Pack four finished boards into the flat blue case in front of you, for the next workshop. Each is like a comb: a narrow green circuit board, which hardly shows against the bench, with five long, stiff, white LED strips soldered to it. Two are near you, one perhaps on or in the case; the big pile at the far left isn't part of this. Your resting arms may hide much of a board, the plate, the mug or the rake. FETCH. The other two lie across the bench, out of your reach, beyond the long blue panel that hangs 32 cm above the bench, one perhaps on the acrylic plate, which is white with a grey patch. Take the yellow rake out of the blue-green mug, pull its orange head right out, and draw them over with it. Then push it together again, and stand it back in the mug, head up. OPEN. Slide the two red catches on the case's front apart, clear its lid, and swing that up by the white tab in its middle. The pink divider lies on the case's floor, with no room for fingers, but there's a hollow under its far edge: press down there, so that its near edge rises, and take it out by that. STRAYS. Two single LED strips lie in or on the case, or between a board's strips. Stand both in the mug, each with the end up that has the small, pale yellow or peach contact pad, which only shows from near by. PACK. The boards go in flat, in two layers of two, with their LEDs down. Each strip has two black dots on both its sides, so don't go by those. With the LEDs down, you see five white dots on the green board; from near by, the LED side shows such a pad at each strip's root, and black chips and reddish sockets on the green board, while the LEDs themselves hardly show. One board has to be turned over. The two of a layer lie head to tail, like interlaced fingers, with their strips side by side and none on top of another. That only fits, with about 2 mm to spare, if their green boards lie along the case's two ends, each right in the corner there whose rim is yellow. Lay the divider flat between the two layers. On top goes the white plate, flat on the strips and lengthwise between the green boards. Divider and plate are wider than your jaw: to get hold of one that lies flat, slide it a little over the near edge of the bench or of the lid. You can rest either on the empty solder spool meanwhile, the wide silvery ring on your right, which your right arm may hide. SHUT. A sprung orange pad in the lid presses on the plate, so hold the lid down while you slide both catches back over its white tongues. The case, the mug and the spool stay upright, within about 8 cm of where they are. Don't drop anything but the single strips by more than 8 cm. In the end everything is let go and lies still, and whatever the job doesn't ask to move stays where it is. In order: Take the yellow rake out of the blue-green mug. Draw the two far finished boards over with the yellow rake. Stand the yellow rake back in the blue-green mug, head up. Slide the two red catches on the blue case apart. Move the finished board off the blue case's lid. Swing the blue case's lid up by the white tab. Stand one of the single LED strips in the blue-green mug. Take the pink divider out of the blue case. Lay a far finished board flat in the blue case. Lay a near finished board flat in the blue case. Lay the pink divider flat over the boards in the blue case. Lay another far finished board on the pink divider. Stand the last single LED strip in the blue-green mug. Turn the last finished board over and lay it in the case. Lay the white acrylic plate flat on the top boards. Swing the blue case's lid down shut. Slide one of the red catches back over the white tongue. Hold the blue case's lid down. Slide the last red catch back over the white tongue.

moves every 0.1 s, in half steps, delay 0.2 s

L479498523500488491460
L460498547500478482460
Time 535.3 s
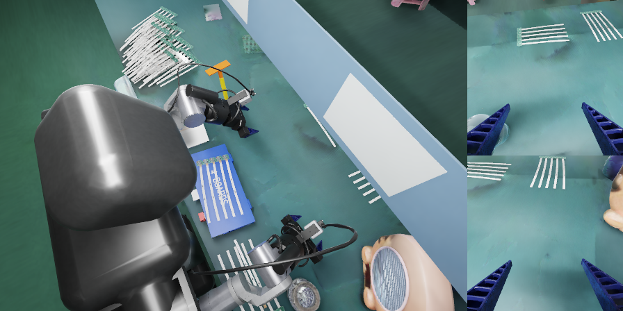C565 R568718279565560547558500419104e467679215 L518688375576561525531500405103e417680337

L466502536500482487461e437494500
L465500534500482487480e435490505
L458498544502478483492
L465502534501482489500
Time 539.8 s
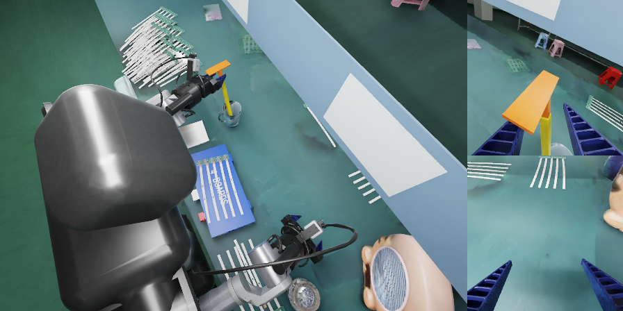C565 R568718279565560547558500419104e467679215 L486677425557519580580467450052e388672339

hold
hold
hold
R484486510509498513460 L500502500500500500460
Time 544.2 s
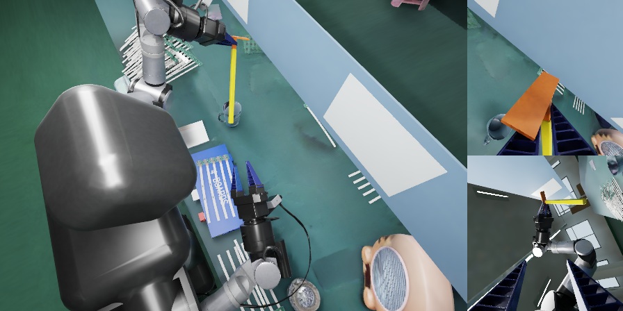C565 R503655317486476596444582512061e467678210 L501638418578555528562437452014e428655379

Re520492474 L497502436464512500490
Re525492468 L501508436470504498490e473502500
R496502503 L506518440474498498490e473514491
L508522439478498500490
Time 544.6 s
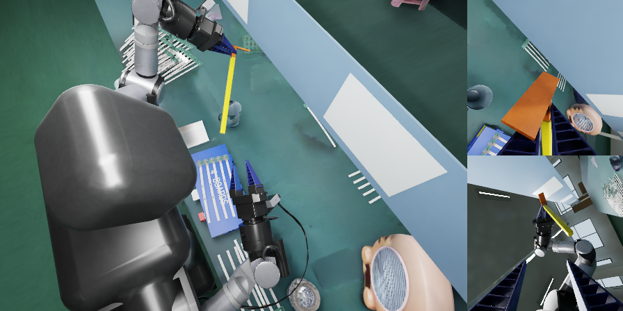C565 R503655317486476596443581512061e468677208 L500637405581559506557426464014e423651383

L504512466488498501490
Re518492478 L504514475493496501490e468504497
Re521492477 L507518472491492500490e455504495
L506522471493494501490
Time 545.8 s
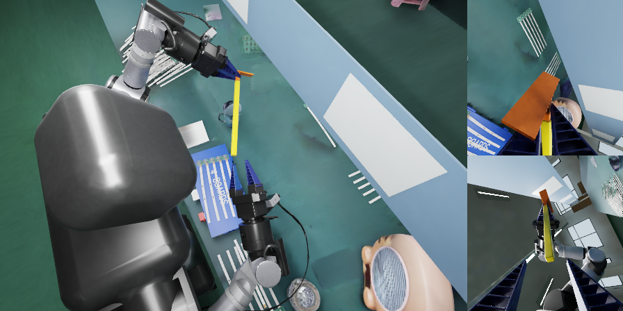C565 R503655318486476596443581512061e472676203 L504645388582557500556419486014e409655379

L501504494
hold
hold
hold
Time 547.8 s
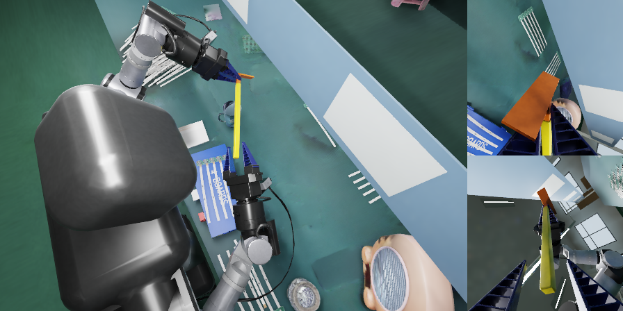C565 R500651331489474596432573512061e476677209 L504646386582558501557419487014e406654379

R500500509e514498498
R500500504e513496496
R499504502
hold
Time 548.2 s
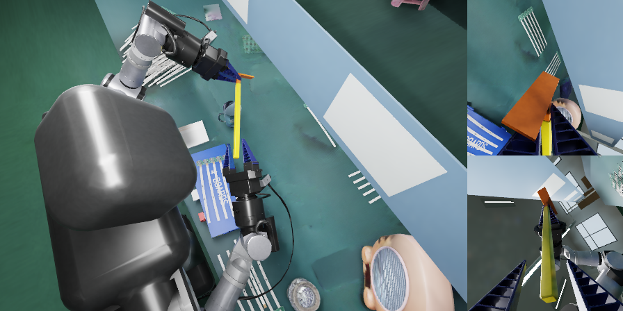C565 R500651333489473596432573512061e478677209 L504646386582558501557419487014e406654379

hold
R500502500499500502460
R500502500499500502460
R500500500500500500460
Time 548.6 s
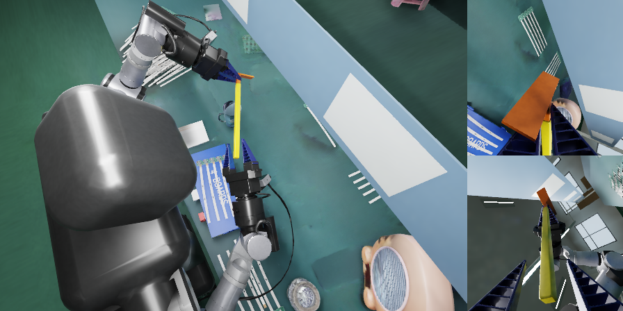C565 R500651333489474596432573512054e478677209 L504646386582558501557419487014e406654379

R500500500500500500470
R500500500500500500482
R500500500500500500482
R500500500500500500482
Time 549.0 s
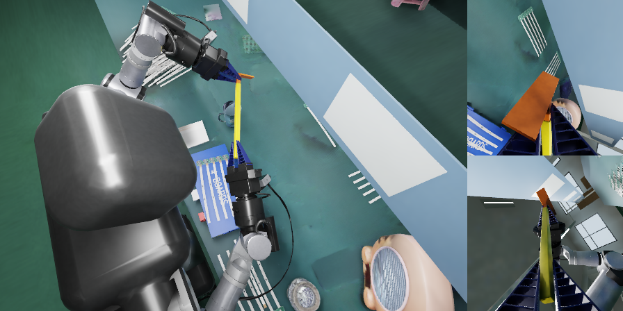C565 R500651333489474596432572512018e478677209 L504646386582558501557419487014e406654380

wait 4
R500502478 L501498521
R499506457 L503496542
R498506447 L503494555
R498504447 L501492555
R498502447 L501492555
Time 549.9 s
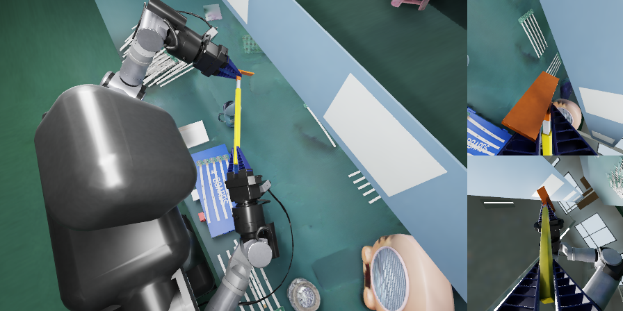C565 R500652327489474596432572512018e476676205 L504646391582558500557419487014e406652381

R498502447 L501492555e497478514
R499502450 L502492553e497476514
R498504456 L501496546
R498502468 L501496534
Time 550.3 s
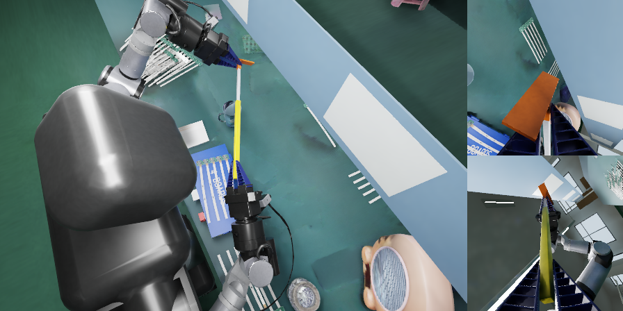C565 R499653316489474596432572512018e471673198 L505644402582558500557419487014e407648383

R499500475 L502496528
R498500477 L502496523
R499500479 L501498521
R499500484 L501498516
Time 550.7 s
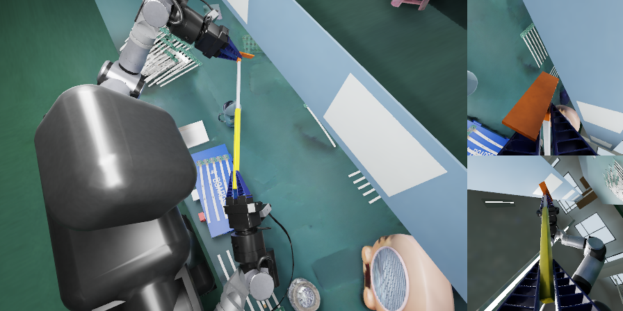C565 R499654310489474596432572512018e468671194 L505643408582558500557419487014e408646385

R500498487 L502498514
R499498488 L502498514
R499498488 L501498512
R499498488 L501498512
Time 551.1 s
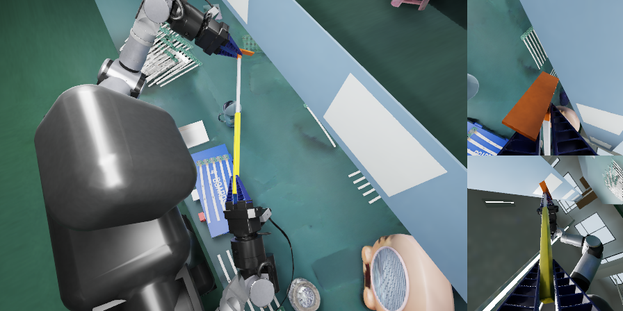C565 R499654307489474596432572512018e467670192 L505643411582558500557419487014e408644386

R499498488 L501498512
R499498493 L500500509
L500500504
L500500504
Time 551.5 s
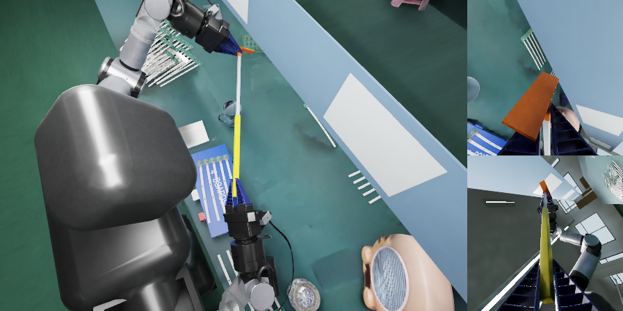C565 R499655305489474596432572512018e466669191 L505643413582558500557419487014e409644386

L500500504
L500500504
L499500506
L499500506
L500500504
L500500504
L500500504
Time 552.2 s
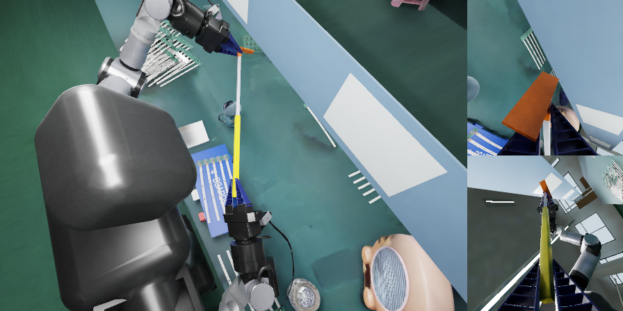C565 R499654305489474596432572512018e466669191 L505643413582558500557419487014e409644386

L500498504
L500498504
L499500506
R500500500500500496490 L499500506
R500500500499502488490 L499500506
R500502500498504477490 L499500506
R503502499498504468490 L499500506
R504502500498506465490 L500500504
R504502500498506465490 L500498504
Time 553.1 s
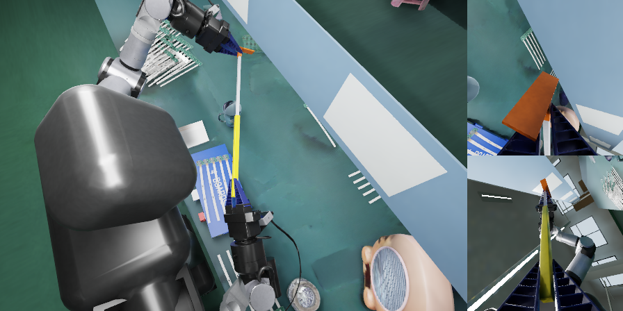C565 R498654305487475596441580512018e466669190 L505643413582558500557419487014e409644387

R506500501498506465504
R506500501499504466500
R504500502498502481500
hold
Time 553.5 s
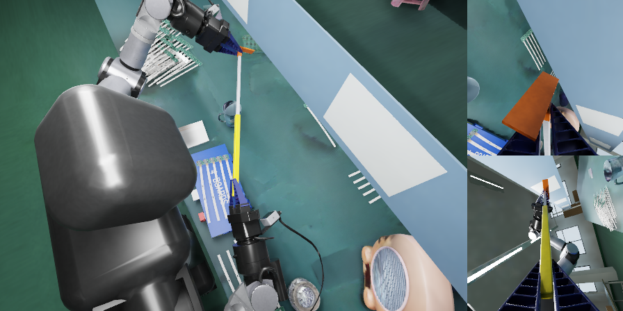C565 R498654304484480597464593513016e468669190 L505643413582558500557419487014e409644387

hold
hold
R504502502
hold
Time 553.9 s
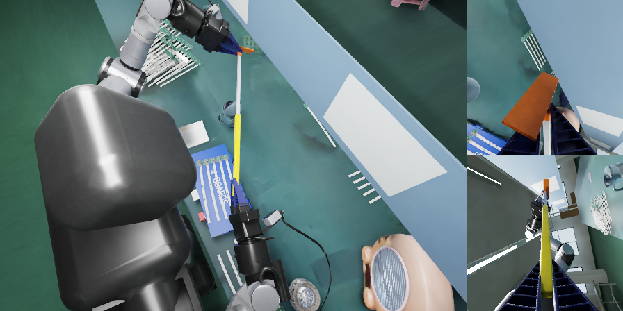C565 R498654305483482597469594513015e469669190 L505643414582558501557419487014e409643387

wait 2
R502502501500502500490 L499500497498500499537
L499500497498500499537
L499502497498500499529
L501502498500500500509
hold
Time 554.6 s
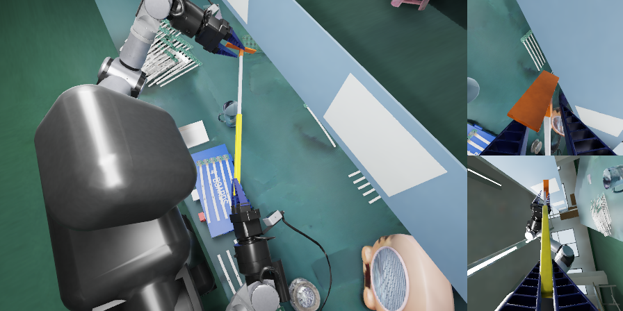C565 R499655305485482597469594513015e469669190 L505643414582557501557419488045e409644387

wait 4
L480486499
L458472499
R527512500489498504490 L452464502
R554526500476494508490 L456468502
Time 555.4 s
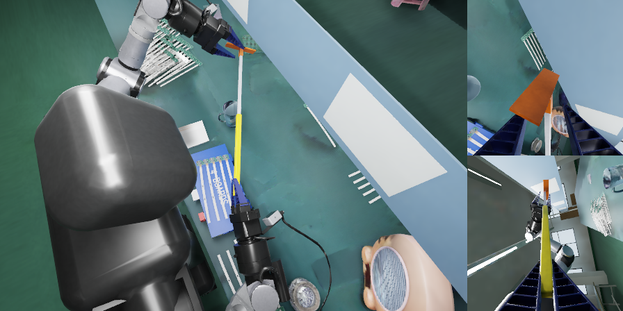C565 R499655305484482597469594513015e470668190 L503641413582558500557419488049e408643387

R552522499479496503490 L470478501
R554510509483502503490 L487490500e472482502
R565508517481504506490 L496498500e475482501
R569506519480502503490 L497504501
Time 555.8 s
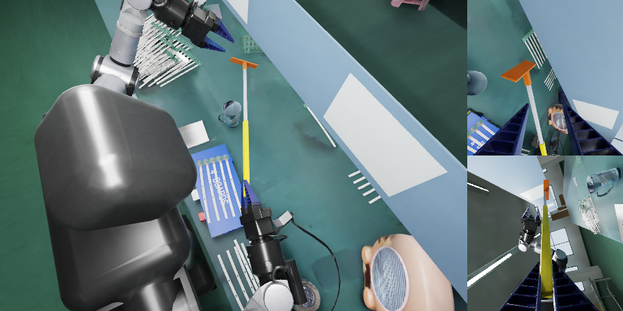C565 R507658305482494598465594499015e481666188 L495635413582557501557419488049e404641387

R564500528479504501490
R562494536479508501490
R557492538482508500490
R551492546480508499490
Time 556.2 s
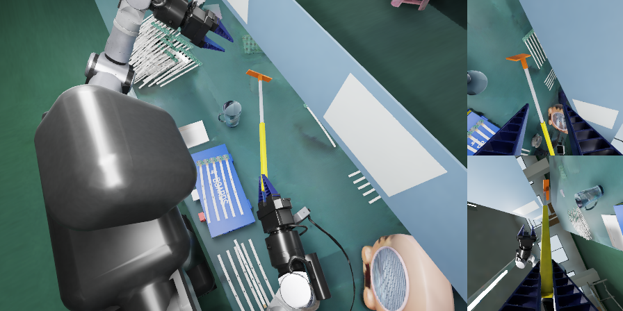C565 R520660310486509599461591486015e496661189 L495635414582557501557419488049e401639387

R547492553479510498490 Le488490501
R541490552480508495490e571464536 Le487490500
R535492556481508493490e565466544
R533492564481510493490
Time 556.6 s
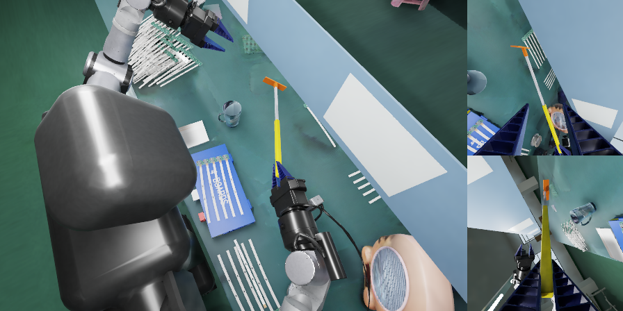C565 R531659320493524597459588475015e512653193 L495635413582557501557419488049e400638387

R528492559481510493490
R526496560482512491490
R526502565483512489490
R520500562485510490490
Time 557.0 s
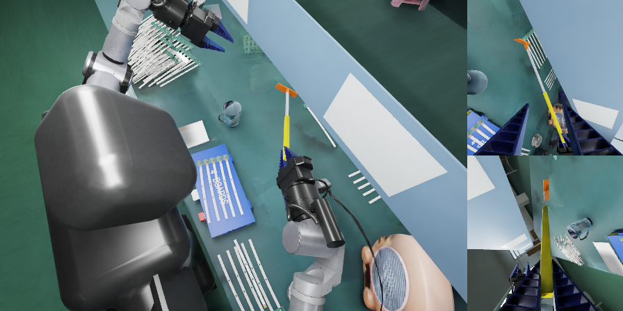C565 R538659332502538592460585466015e524647203 L495635413582557501557419488049e400638387

R526510560488514489490
R527518561489516486490
R523524556488514487490
R527530549496514487490e486528563
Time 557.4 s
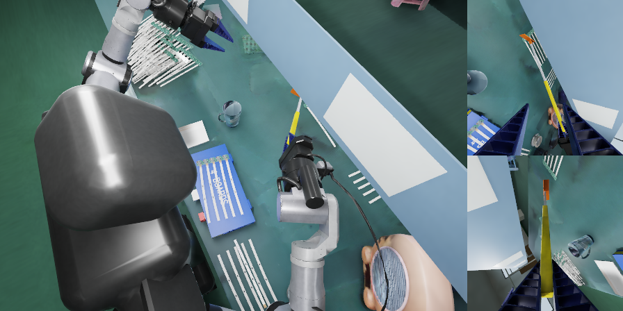C565 R543661345515548587463584460015e529646218 L495635413582557501557419488049e400638387

R534542544500516487490e472542551
R531552536499518488490
R531554527504518488490
R530556520507516490490
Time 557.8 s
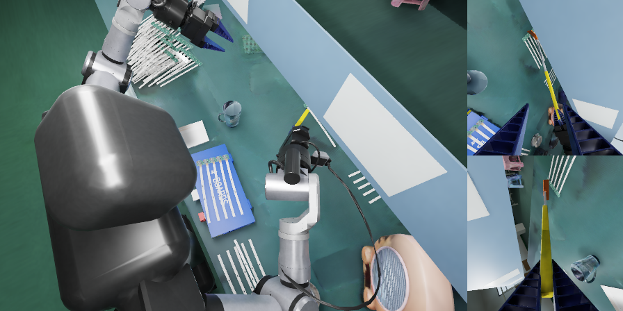C565 R549669355530548582468586461015e525652231 L495635413582557501557419488049e400638387

R529558513505514491490
R518536509504508493490
R515530505505506496490
R521528504506508496490
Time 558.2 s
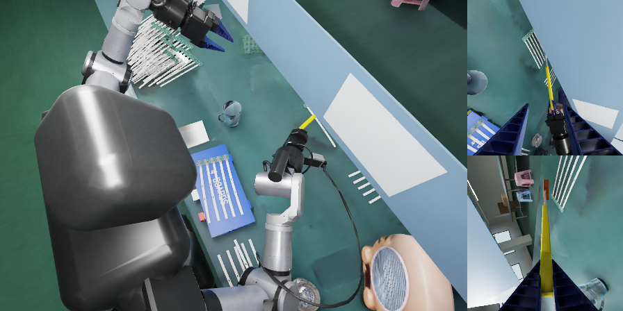C565 R555679359542542580471590468015e518660235 L495635413582557501557419488049e400638387

R517532502506508496490
R515522501505506496490
R513518502
R513512502503504499490
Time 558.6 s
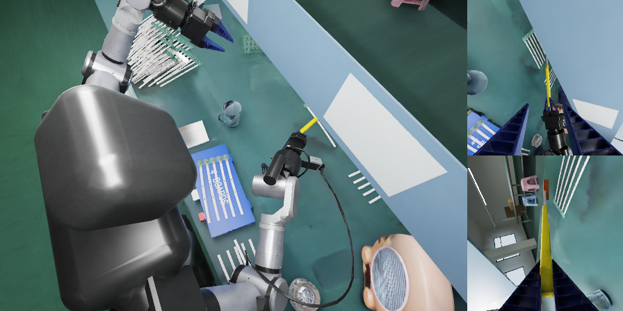C565 R558685360547537580474592472015e513664236 L495635413582557501557419488049e400638387

R511510501504504497490
R509510500
R509510500503504499490
R509508500
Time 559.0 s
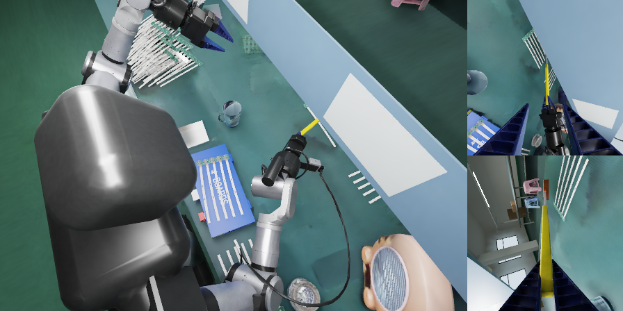C565 R560688360549536579474593474015e511666237 L495635413582557501557419488049e400638387

R506508501503502499490
R507502499
hold
hold
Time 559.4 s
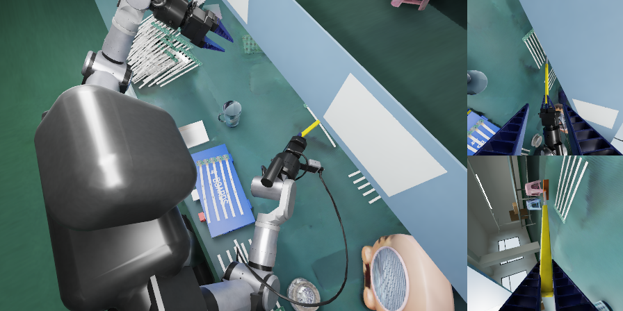C565 R561690361551534579475594476015e509667238 L495635413582557501557419488049e400638387

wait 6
R498526504
R496550507502502501490
R495560502
R498550499
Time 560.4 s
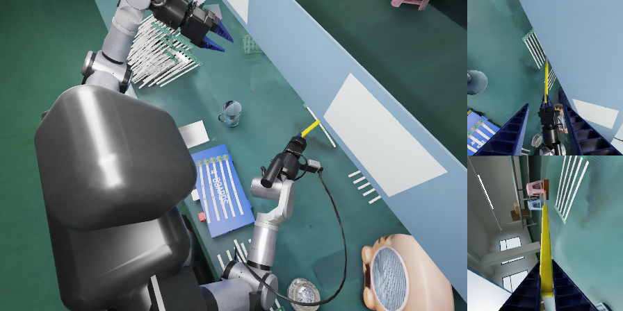C565 R561692361551533579475594477015e508668239 L495635413582557501557419488049e400638387

R494536490
R487532482
R478524473497498501490
R472516466e496508460
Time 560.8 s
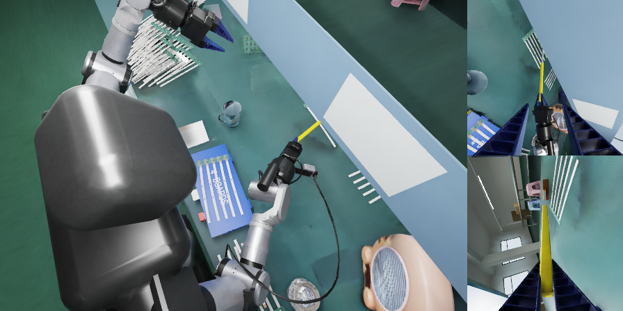C565 R560700361552532579475594478015e503671239 L495635413582557501557419488049e400638387

R469512464
R464512464
R458512454498498504490
R452514444499496502490
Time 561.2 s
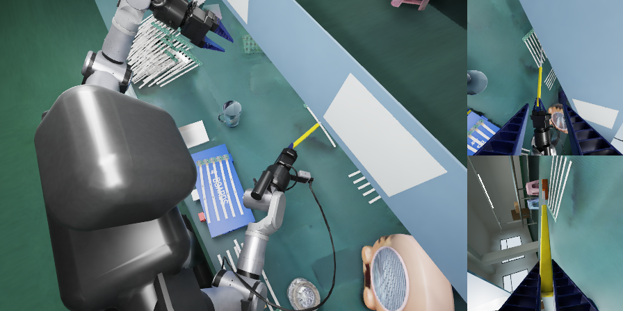C565 R555701355551532580476595478015e501673232 L495635413582557501557419488049e400638387

R462514456
R459512457
R453510447497496501490
R457512451
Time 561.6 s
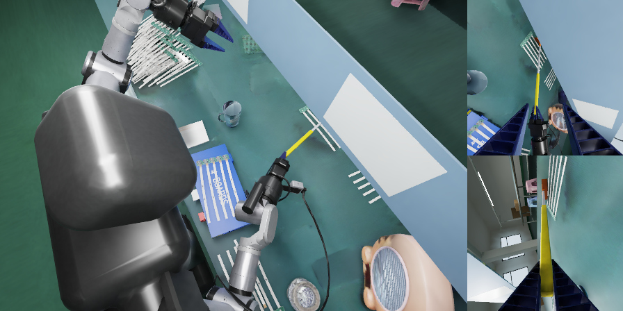C565 R547701346550531581476595478016e496675222 L495635413582557501557419488049e400638387

R457510451
R451510446498498504490
R457512451
R457510451497496501490
